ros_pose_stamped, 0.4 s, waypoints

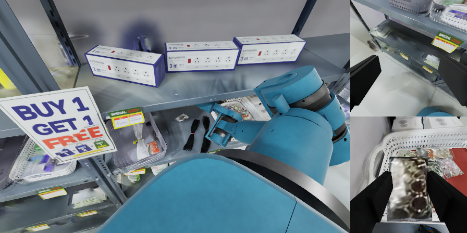R 351 -792 124, -42 -68 -60, -84 55 -5, 41. L 487 300 117, 78 0 -62, 0 -100 0, 72. Base. Head -49 46. Camera 40 -44 772, 46 -52 -72, -75 -66 0
right_pose: {position: {x: 0.3507, y: -0.7916, z: 0.1237}, orientation: {x: 0.417, y: -0.791, z: 0.231, w: 0.384}}
right_gripper: {position: 0.0412}
left_pose: {position: {x: 0.4867, y: 0.2999, z: 0.1172}, orientation: {x: 0.901, y: -0.003, z: 0.435, w: 0.000}}
left_gripper: {position: 0.0720}
base: {forward: 0.0000, left: 0.0000, turn_left: 0.000}
head: {pan: -0.855, tilt: 0.798}

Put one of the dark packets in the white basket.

right_pose: {position: {x: 0.3438, y: -0.8101, z: 0.1109}, orientation: {x: 0.423, y: -0.804, z: 0.217, w: 0.355}}
right_gripper: {position: 0.0217}
left_pose: {position: {x: 0.4876, y: 0.2996, z: 0.1163}, orientation: {x: 0.900, y: -0.002, z: 0.436, w: 0.001}}
base: {forward: -0.0005, left: -0.0001, turn_left: -0.001}
head: {pan: -0.849, tilt: 0.798}
